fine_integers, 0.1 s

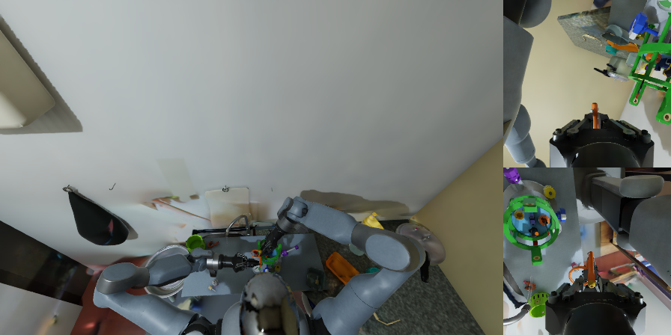R 305 -20 381, -27 52 -81, -92 9 37, 27. L 279 -5 315, -9 -100 0, 93 -8 -36, 11. Camera -41 38 1313, 70 -3 -72, -5 -100 -1
30490,-2032,38121,-18202,22195,9223,2700,27885,-526,31532,10925,14426,-15368,1062

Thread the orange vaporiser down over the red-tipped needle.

30283,-1847,37717,-18219,22209,9263,2304,27884,-527,31534,10908,14424,-15363,0
